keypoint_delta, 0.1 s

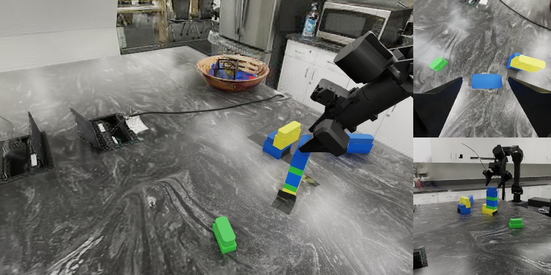R 242 309 447, -47 83 30, 52 -1 85, 86. Camera 494, 2 58 82, 100 -4 0

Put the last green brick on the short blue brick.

R499488502504502488491502495
